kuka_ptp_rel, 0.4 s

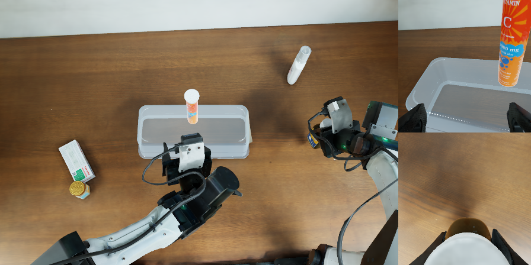R joints -21 85 48 -27 -24 -32, 342 -303 92, 53 23 -82, 33 -94 -6, 33. L joints -57 86 40 3 -64 -30, 304 67 162, 92 24 -31, 21 -97 -14, 63. Camera 42 34 909, 36 -2 -93, -5 -100 0

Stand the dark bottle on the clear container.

R: PTP_REL {A1 6.03, A2 -2.42, A3 4.85, A4 -6.41, A5 0.66, A6 1.43}
R: GRIP(27.0)
L: PTP_REL {A1 5.99, A2 -10.65, A3 -0.20, A4 -19.41, A5 10.51, A6 -7.19}
L: GRIP(69.2)
